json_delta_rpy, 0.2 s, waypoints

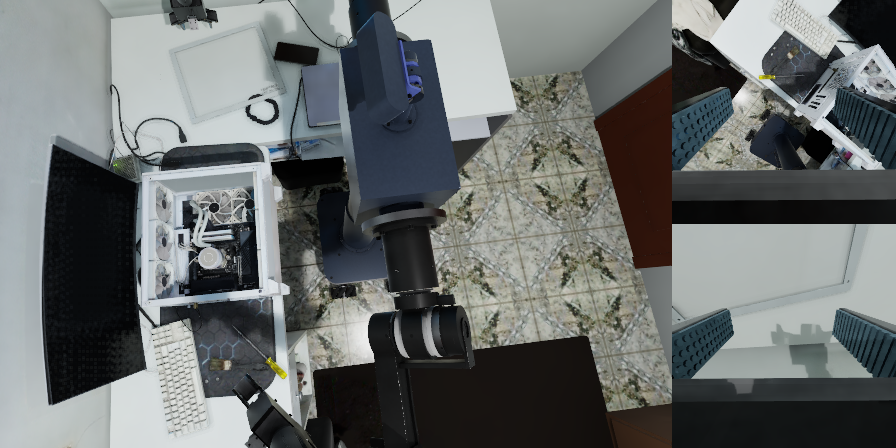R 533 -703 152, 16 -36 -92, 99 8 14, 84. L 303 492 541, 30 -2 -95, 60 -77 21, 84. Camera 152 318 1271, -2 -21 -98, -99 12 0

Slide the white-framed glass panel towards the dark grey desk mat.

{"right": {"position": {"x": -22.3, "y": -38.3, "z": -36.3}, "rotation": {"roll": -4.1, "pitch": 4.4, "yaw": 5.4}}, "left": {"rotation": {"roll": -0.1, "pitch": -0.1, "yaw": 0.0}}}
